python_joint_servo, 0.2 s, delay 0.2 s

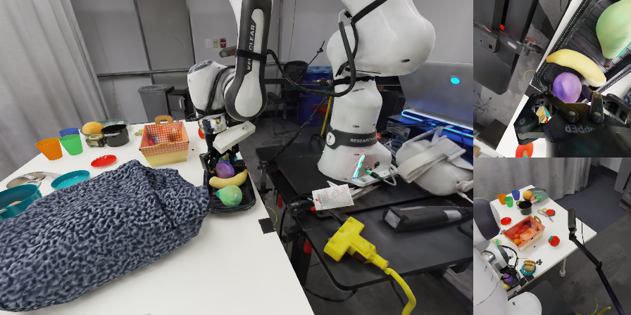R joints -2 17 -17 -154 -16 165 57, 347 -138 37, -13 -13 -98, 85 50 -17, 77. Camera 412 474 418, -16 -86 -48, -98 20 -3
arm.servo_j([-0.029, 0.293, -0.289, -2.695, -0.281, 2.887, 0.998])
arm.gripper.move(0.077)

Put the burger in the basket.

arm.servo_j([-0.027, 0.121, -0.306, -2.717, -0.300, 2.745, 0.981])
arm.gripper.move(0.088)
